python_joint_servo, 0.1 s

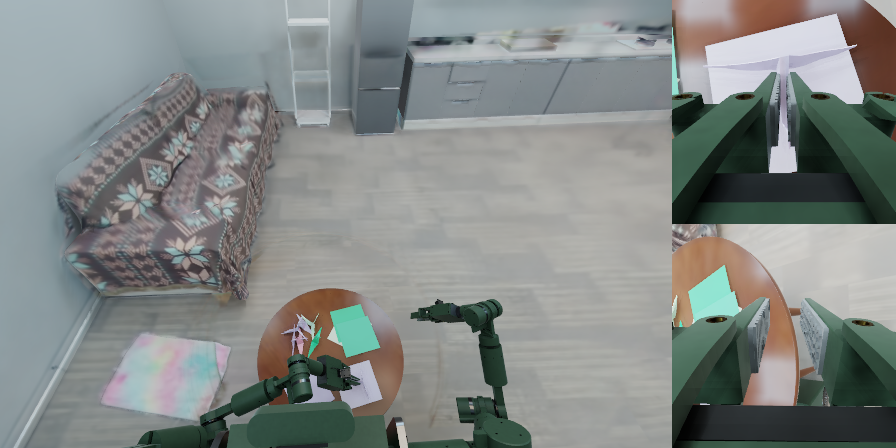R joints 132 -71 84 91 47 -103 -150, 513 -407 127, 37 44 -82, -8 -86 -50, 25. L joints -106 -111 161 -88 -14 78 15, 313 -144 36, 6 -57 -82, -100 0 -7, 5. Camera -62 -45 1274, 69 -4 -72, -6 -100 0
right.servo_j([2.310, -1.248, 1.461, 1.596, 0.821, -1.793, -2.623])
right.gripper.move(0.025)
left.servo_j([-1.843, -1.939, 2.817, -1.530, -0.241, 1.354, 0.259])
left.gripper.move(0.005)

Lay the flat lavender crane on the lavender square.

right.gripper.move(0.026)
left.servo_j([-1.769, -1.983, 2.759, -1.514, -0.175, 1.374, 0.342])
left.gripper.move(0.001)
